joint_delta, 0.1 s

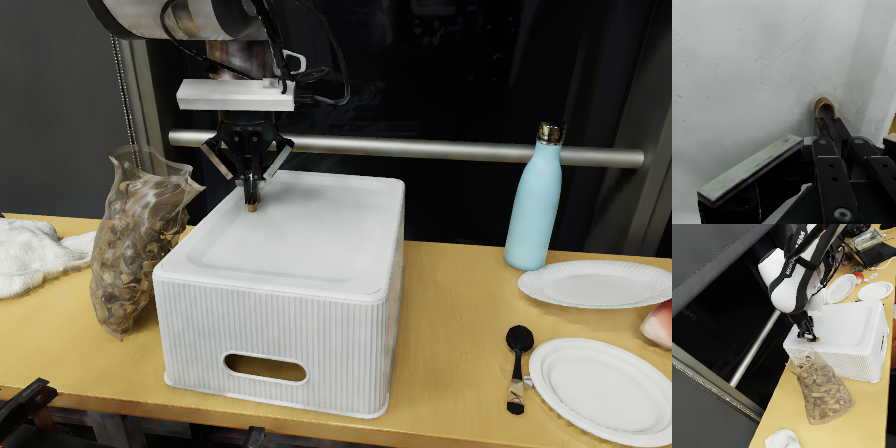R joints 0 33 3 -100 -2 133 -12, 662 33 173, -2 0 -100, -28 96 1, 8. Camera 88 -268 443, 86 25 -45, 29 -96 1

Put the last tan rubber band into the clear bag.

R499506498496498516498493
